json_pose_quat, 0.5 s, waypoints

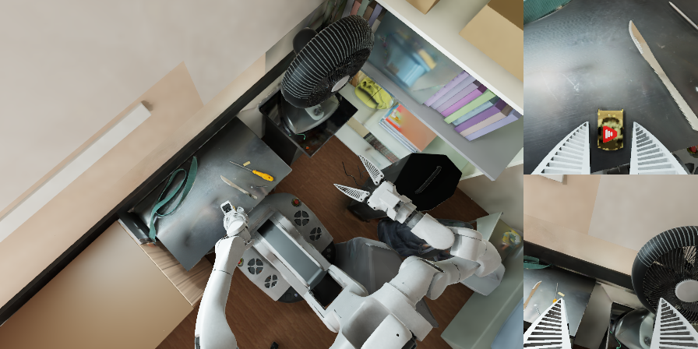R 357 -333 346, 94 0 -33, 10 -95 30, 119. L 577 64 24, 33 -9 -94, -24 -97 0, 53. Camera 415 35 1300, 15 -15 -98, -70 -71 0
{"right": {"position": [0.357, -0.333, 0.346], "rotation": [0.094, 0.805, 0.129, 0.571], "gripper": 0.119}, "left": {"position": [0.577, 0.064, 0.024], "rotation": [0.023, 0.977, -0.119, 0.173], "gripper": 0.053}}

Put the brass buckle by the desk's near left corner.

{"left": {"position": [0.578, 0.066, 0.019], "rotation": [0.021, 0.977, -0.120, 0.174]}}
